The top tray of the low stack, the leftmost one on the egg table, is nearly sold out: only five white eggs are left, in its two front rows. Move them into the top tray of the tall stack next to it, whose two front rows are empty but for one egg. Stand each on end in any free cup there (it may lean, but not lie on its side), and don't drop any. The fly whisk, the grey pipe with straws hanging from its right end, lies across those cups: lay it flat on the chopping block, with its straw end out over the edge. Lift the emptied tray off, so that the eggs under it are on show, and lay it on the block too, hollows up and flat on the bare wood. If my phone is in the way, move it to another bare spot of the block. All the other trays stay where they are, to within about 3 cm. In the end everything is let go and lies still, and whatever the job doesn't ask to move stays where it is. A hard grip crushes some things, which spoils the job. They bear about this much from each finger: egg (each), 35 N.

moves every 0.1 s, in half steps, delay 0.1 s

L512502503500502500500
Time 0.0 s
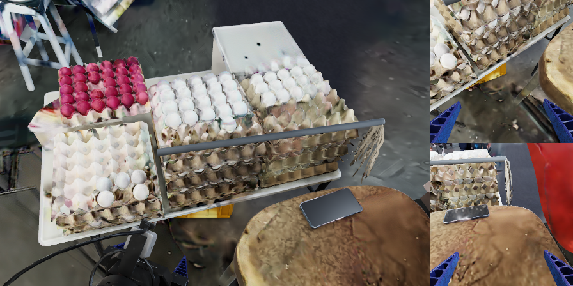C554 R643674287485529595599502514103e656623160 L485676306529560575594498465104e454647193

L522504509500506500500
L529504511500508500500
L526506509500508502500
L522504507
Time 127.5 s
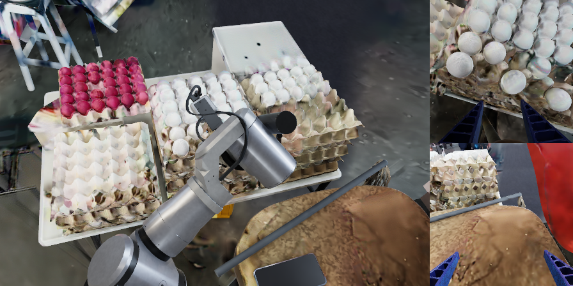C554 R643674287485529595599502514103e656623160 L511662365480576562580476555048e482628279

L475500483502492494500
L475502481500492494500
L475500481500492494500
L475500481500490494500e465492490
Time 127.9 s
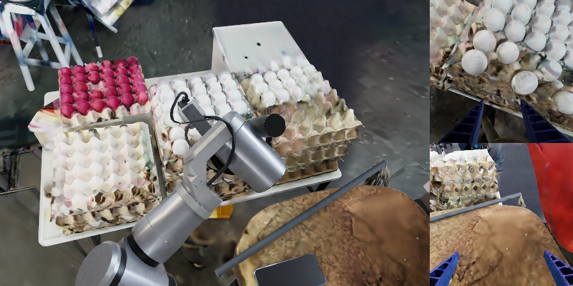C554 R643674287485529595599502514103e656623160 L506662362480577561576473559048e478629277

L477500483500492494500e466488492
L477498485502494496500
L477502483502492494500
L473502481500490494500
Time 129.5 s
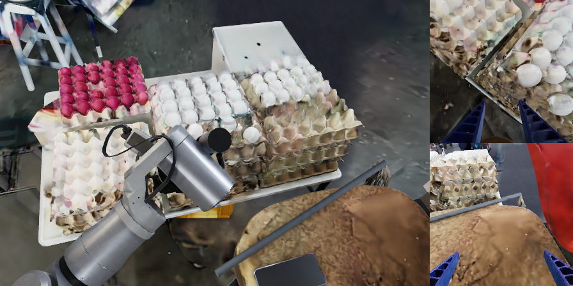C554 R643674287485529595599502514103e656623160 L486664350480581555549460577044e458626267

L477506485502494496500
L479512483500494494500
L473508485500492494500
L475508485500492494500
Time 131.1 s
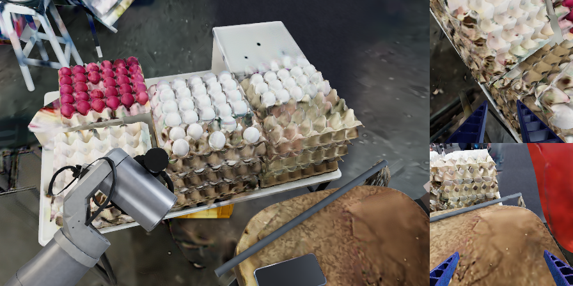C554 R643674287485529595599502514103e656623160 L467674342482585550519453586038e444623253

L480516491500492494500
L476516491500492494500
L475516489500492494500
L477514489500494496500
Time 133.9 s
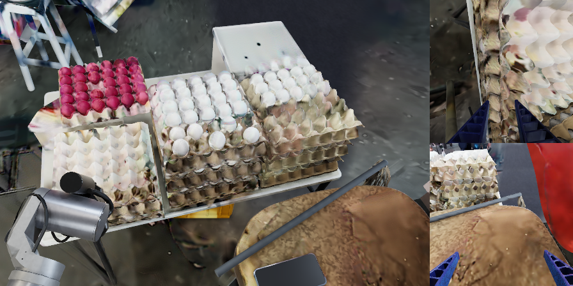C554 R643674287485529595599502514103e656623160 L442699338488589543477455586034e443633241

L500510504
L500508502
L500506502
L500506502
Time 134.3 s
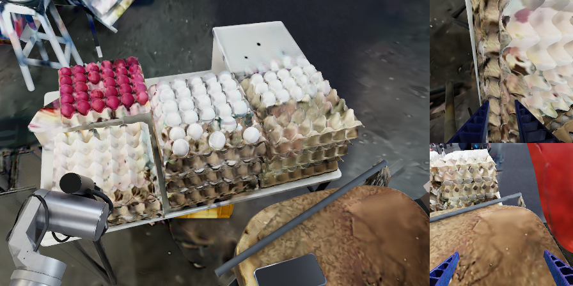C554 R643674287485529595599502514103e656623160 L441701339488589544476455586034e444634242

L502508502
L502508502500500500500
L502508502
L500506502
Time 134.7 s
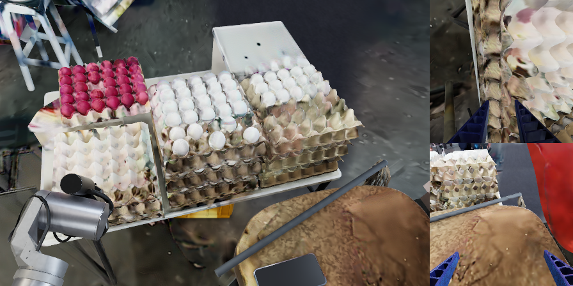C554 R643674287485529595599502514103e656623160 L441703339488589543476455586034e445635243

L500506502
L500508504
L502508502
L502504500
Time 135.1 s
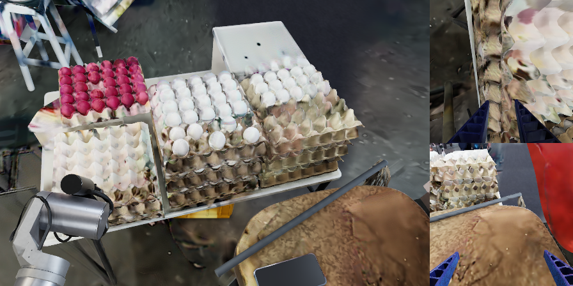C554 R643674287485529595599502514103e656623160 L441705340488589543476455586034e445635243

hold
hold
hold
hold
L500508504
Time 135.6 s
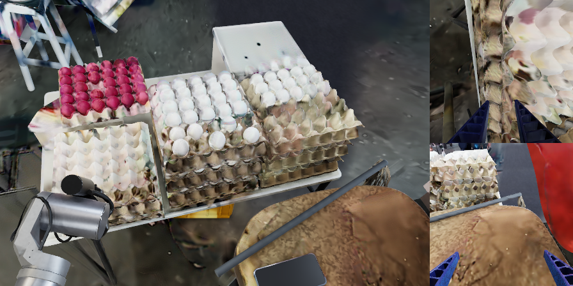C554 R643674287485529595599502514103e656623160 L441705340488589543476455586034e446636244

L496516508
L494520508500502500500
L494516508
L496516506
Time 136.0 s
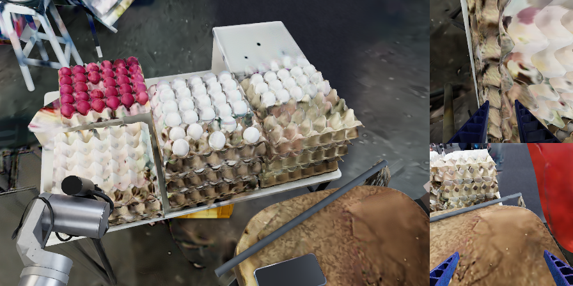C554 R643674287485529595599502514103e656623160 L440708342488589544478454586034e447636245

L498514506
L498510504500502498500
L500508504
L500508504
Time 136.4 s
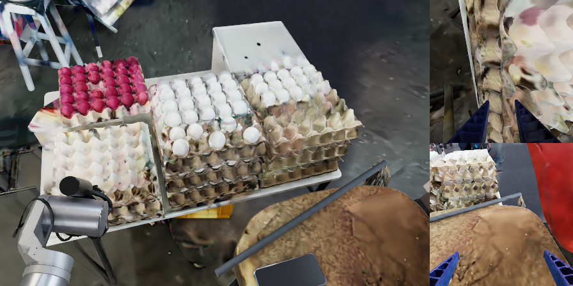C554 R643674287485529595599502514103e656623160 L439711343489589544478455586034e448637246

L500510504
L498510504
L500508504
L500508504
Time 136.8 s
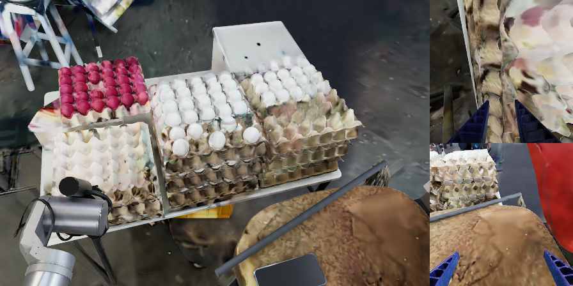C554 R643674287485529595599502514103e656623160 L439713343489589544478455586034e449638247

L500508506
L500508504
L500508504
L498508504
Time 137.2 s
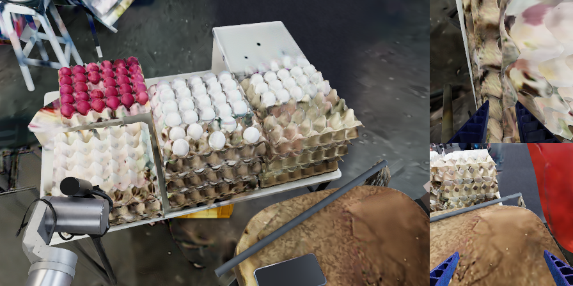C554 R643674287485529595599502514103e656623160 L439715344489589544478455586034e450638249

L498508504
L498508504
L500506504
L500502502500500500467
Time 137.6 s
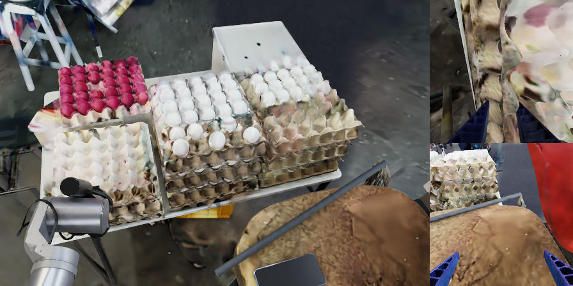C554 R643674287485529595599502514103e656623160 L438716345489589544478455586034e451639250

L500500502500500500467
L500500500500500500482
L502500500500500500483
L502500500500500500483
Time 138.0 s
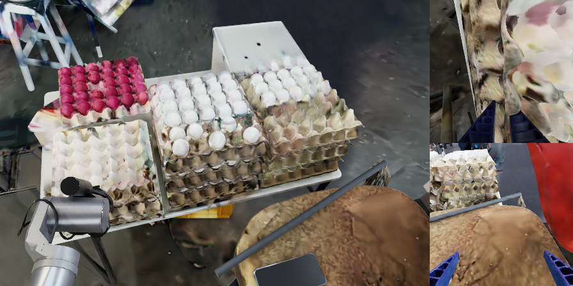C554 R643674287485529595599502514103e656623160 L439716345489589544478455586018e451639250

L500500500500500500483
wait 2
L500480498
L502458496
L500442500
L502440498
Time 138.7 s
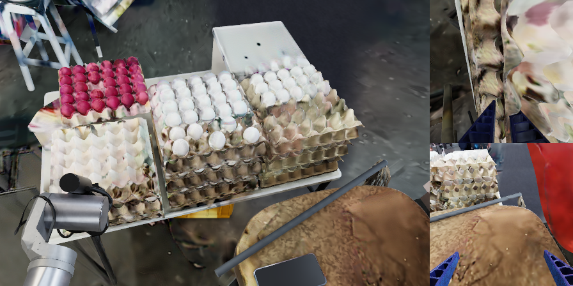C554 R643674287485529595599502514103e656623160 L439711345489589544478455587018e450637249

L500464498
L498488500
hold
hold
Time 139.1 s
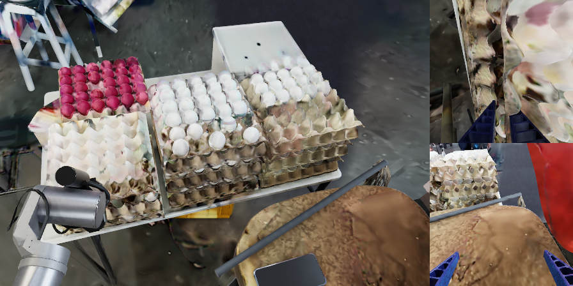C554 R643674287485529595599502514103e656623160 L439705344489589544478455586018e447634247

hold
L495468484
L491436468
L486410463500502502490
L490402454498504502490
L488396453
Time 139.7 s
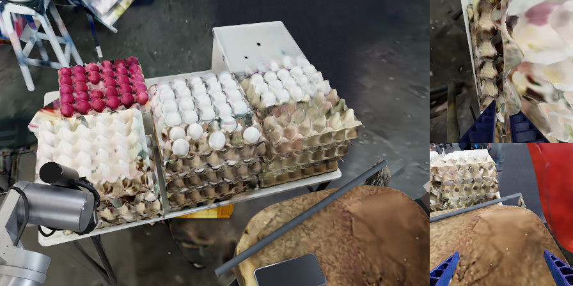C554 R643674287485529595599502514103e656623160 L437692337489590543478456587018e441628241

L486396451500504502490
L488398449500506502490
L490398450500506502490e480462463
L509406446500516502490e486474465
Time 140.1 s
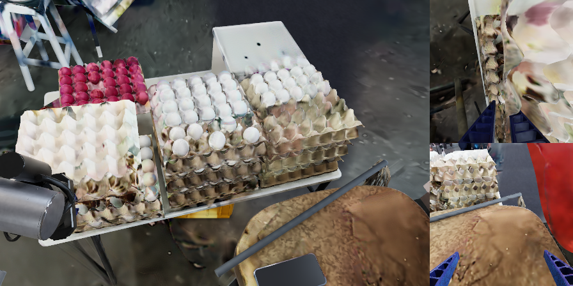C554 R643674287485529595599502514103e656623160 L435670326490590542481457588018e434617232

L527410445500524502490
L526444461500520502490
L519474481502514502490
L519490483500514500490
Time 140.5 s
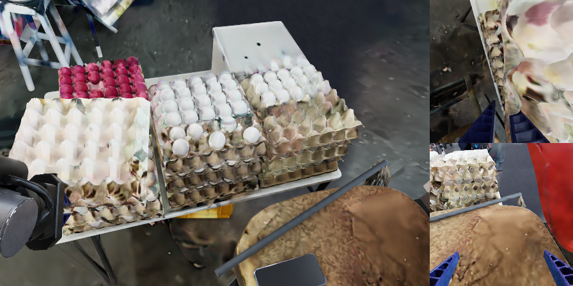C554 R643674287485529595599502514103e656623160 L439656317495590543494457590018e432614226

L521486485500514500490
L521486485500512500490
L514492491500508500490
L514498493500510500490e496486490
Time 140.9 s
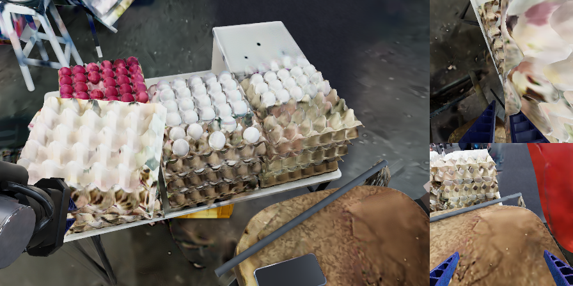C554 R643674287485529595599502514103e656623160 L443653314499590543503457590018e432614224

L522498489500514500490e495484488
L523494487500516502490
L526494489500516500490
L524496489500514500490
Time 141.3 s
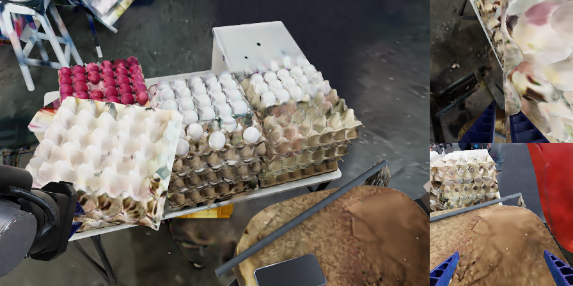C554 R643674287485529595599502514103e656623160 L448653312503590543512457589018e431612223

L524500491500514500490
L526500491500516500490
L528502489500516500490
L528502489500516500490e498492492
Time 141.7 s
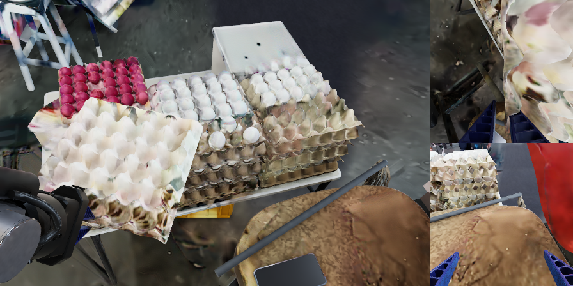C554 R643674287485529595599502514103e656623160 L453653310508590542522457588018e431613222

L522500491500512500490e498488492
L520500493500512500490
L526502493500516500490
L530502493500518500490
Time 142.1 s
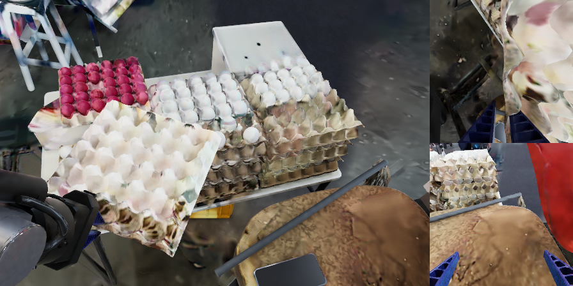C554 R643674287485529595599502514103e656623160 L458653307512591541531458585018e431612221

L530502493502518500490
L522502495502514500490
L524502493500512498490
L528502493500516498490
